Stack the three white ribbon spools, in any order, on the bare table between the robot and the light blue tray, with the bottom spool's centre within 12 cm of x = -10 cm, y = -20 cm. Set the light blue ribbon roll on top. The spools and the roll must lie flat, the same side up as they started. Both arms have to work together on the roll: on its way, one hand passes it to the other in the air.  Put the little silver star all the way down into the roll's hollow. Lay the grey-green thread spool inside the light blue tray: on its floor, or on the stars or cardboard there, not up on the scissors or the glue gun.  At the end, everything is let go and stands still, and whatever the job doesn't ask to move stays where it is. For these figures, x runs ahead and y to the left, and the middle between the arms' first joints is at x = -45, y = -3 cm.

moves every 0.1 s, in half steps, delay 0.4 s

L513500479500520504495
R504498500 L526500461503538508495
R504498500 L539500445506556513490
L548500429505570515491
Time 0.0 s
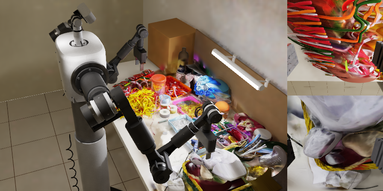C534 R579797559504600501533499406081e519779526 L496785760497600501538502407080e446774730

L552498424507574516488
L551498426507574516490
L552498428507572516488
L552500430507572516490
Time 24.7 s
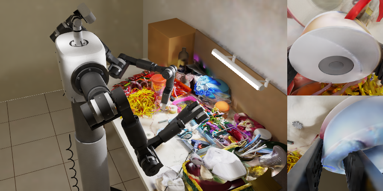C534 R535802606460586531439500421019e503784544 L538826699488599503469499405068e468756728

L499474497
L499448497
L488454465499480502490
L474468431500460504490
L462486401500450506490
L457502388499442508490
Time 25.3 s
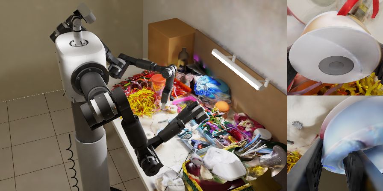C534 R535802606460586531439500421019e503784544 L537823698487599503469498405068e467756727

L452508382496442509490
L451508381497442507490
L451508381495442507490e475530449
L451508381493442508490e473528459
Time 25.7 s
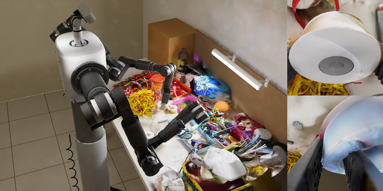C534 R535802606460586531439500421019e503784544 L532817684483599499503500400068e467759719

L452508393495442507490
L450508387493442508490
L450506387491444507490e457534452
L452506393493448506490e462528472
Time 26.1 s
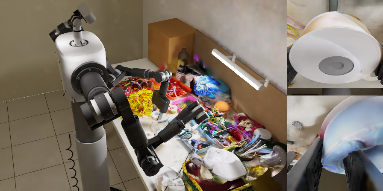C534 R535802606460586531439500421019e503784544 L522818659481597488549499413068e461766705

L464506428496464505490
L475504449497476503490
L487502473497488501490
L494502493
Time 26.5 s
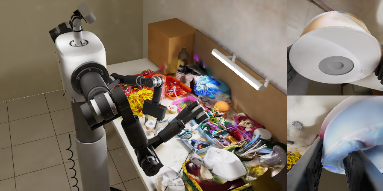C534 R535802606460586531439500421019e503784544 L513819635484596476583499444068e453773695

hold
hold
hold
L500508500
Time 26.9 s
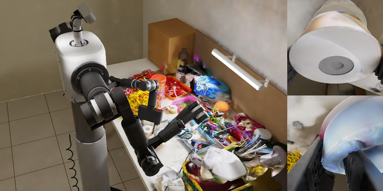C534 R535802606460586531439500421019e503784544 L508820627487595472591500458068e449776691

L500516500
L500520500
L498520499e508498523
L497512501502500501514e514496525
L501506507503500499514
L503500503500500500505
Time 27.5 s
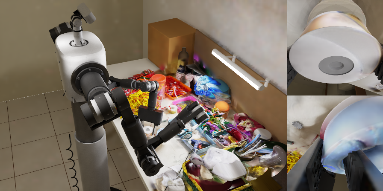C534 R535802606460586531439500421019e503784544 L509821626487595471591499458068e448776692

hold
hold
hold
hold
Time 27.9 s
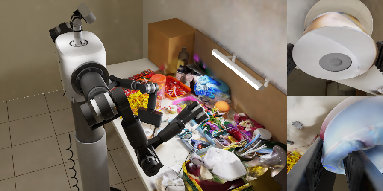C534 R535802606460586531439500421019e503784544 L508824626487595471591500458080e449776694

L500476500
L500450500
L518446525504508495500
L534452550510516491500
L549472576517524485500
L560490593522530483500e545464559
